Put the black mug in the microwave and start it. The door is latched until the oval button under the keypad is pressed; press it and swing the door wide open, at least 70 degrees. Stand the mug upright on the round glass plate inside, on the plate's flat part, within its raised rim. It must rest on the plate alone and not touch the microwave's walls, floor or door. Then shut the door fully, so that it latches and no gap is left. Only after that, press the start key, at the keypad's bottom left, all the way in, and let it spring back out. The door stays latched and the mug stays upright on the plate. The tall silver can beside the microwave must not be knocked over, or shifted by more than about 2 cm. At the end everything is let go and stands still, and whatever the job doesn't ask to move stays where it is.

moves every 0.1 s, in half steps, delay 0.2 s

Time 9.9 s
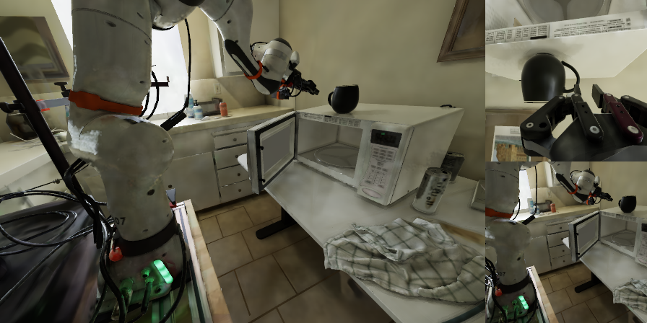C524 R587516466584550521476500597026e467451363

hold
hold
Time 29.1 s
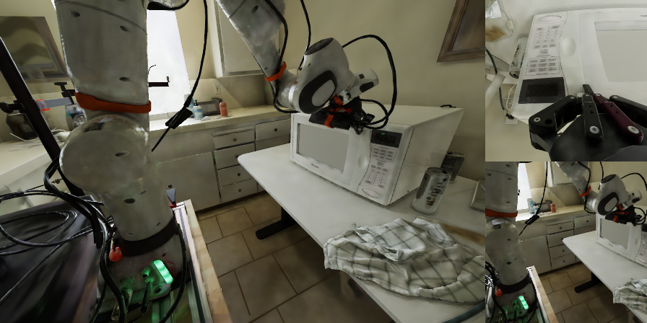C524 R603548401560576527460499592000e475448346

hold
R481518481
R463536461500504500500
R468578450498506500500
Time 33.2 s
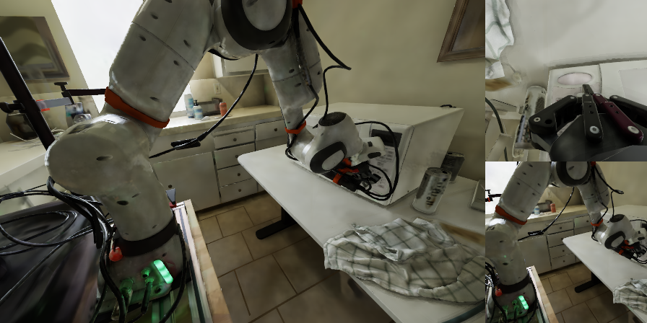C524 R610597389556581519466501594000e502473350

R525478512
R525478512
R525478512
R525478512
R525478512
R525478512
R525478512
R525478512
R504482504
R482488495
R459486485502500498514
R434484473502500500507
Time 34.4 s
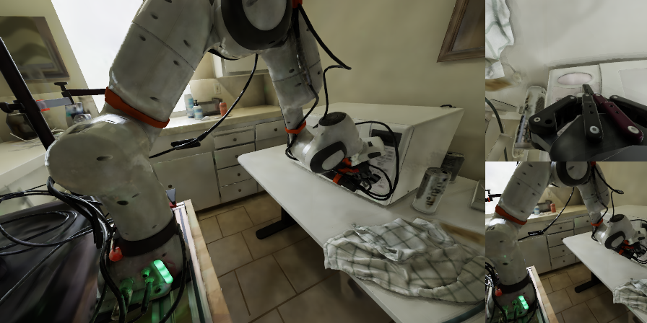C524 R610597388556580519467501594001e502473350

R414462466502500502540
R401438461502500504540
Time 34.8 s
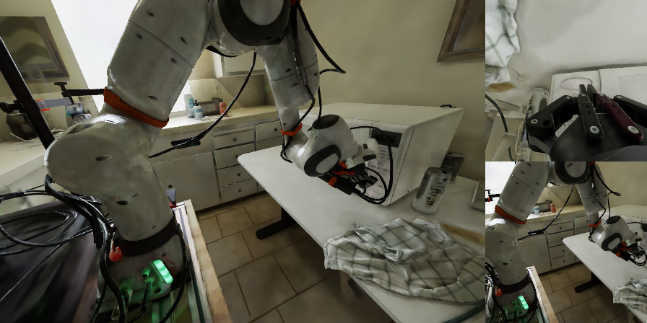C524 R603595384558579519467501594025e498468348

R422436476502498504540
R439458486502498504540
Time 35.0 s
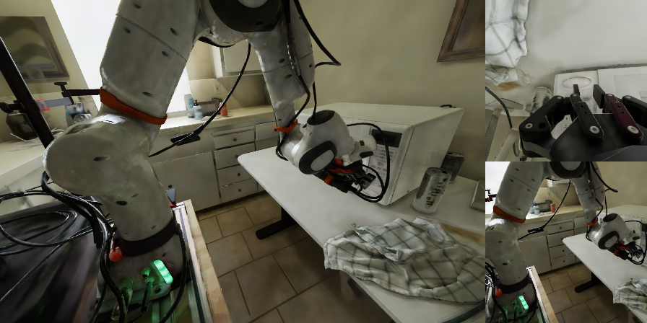C524 R600591383558579519467501594039e495464347

R457478491502500504539
R468490494502500504529
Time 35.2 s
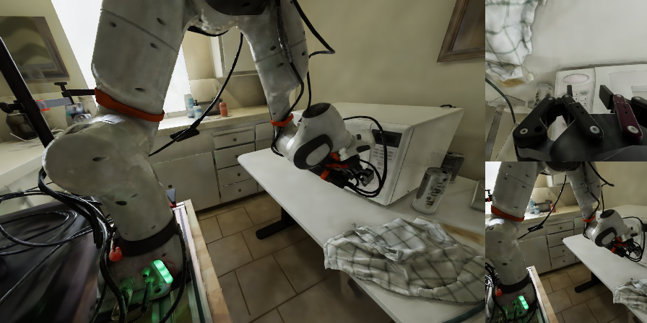C524 R596586381558579519467502594064e492460345

R474494496502500504520
R478494496502500504510
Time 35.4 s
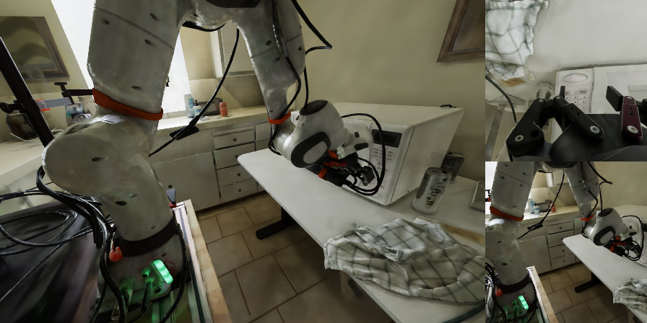C524 R595586381557580519466502594083e491459345

R482492497
R486492497
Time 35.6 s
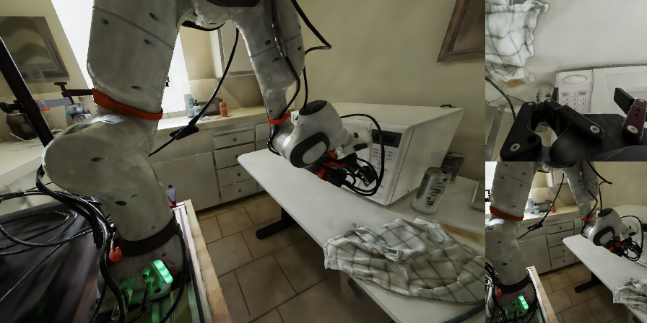C524 R594586381557580519466501594088e490459344

R492494499
R496498502
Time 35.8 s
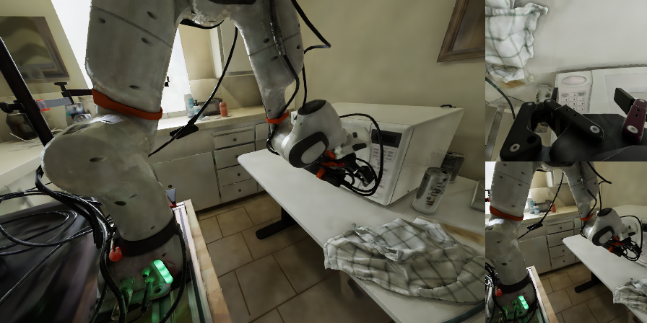C524 R593586381557580520466501594088e490458344

hold
hold
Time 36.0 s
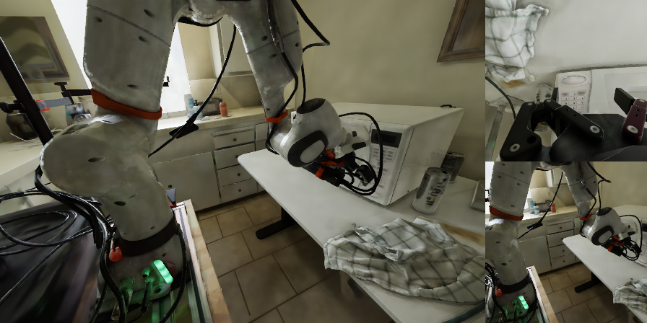C524 R592585381557580520466501594088e489457343

R502504502
hold
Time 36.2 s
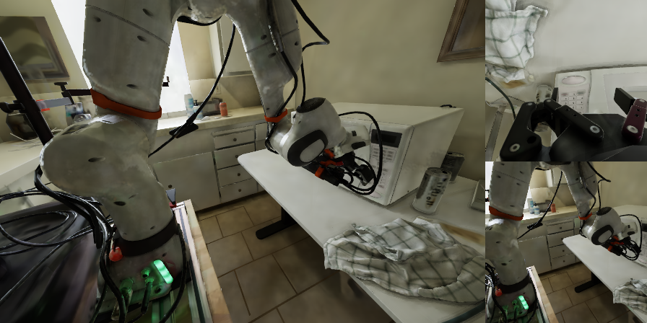C524 R592585381556580520466500594088e489457343

hold
R504500500
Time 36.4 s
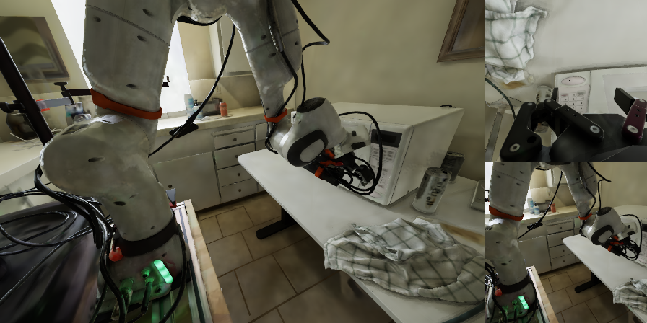C524 R592585381556580520466500594088e489457343

R504500500
R504500500
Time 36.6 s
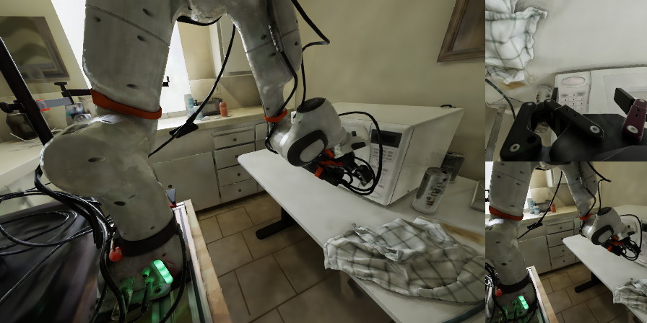C524 R592585381556580520466500594088e489457343

R504500500
R504500500
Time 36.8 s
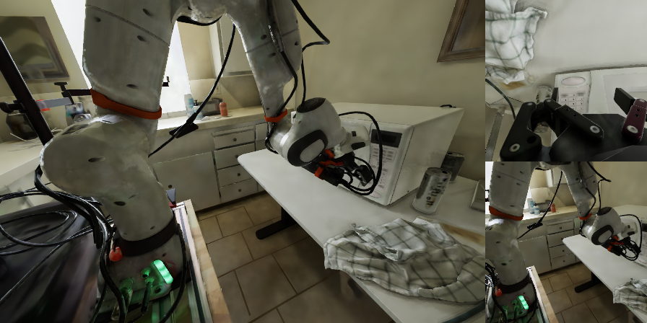C524 R592585381556580520466500594088e489457343

R504500500
hold
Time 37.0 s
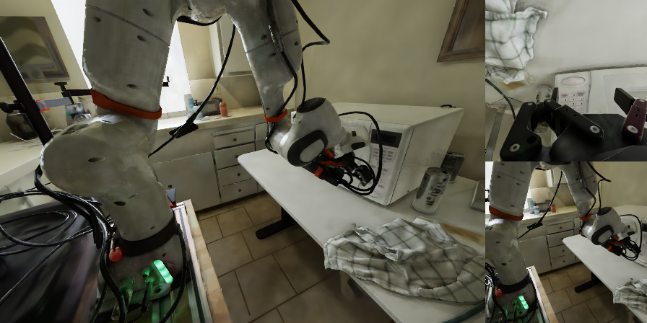C524 R592585381556580520466500594088e489457343

hold
hold
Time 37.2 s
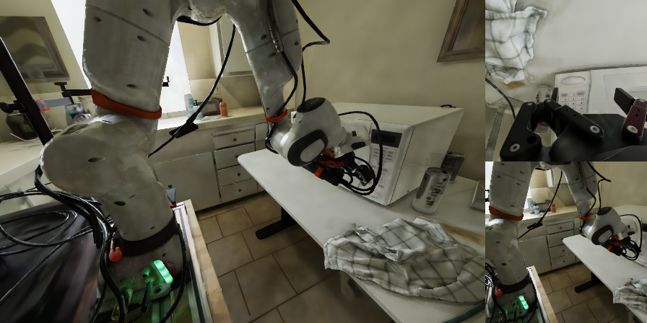C524 R592585381556580520466500594088e489457343

hold
hold
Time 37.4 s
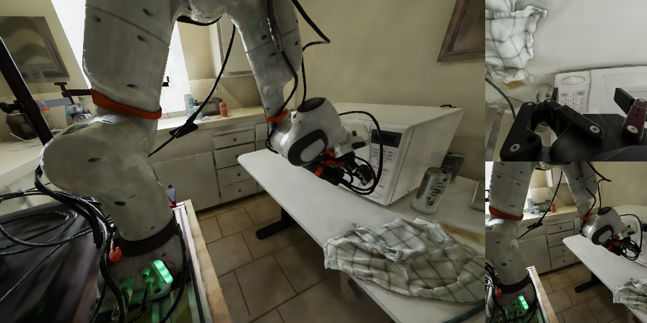C524 R592585381556580520466500594088e489457343

hold
hold
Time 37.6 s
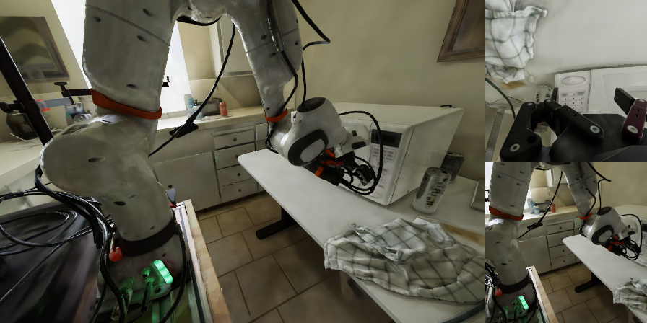C524 R592585381556580520466500594088e489457343

done
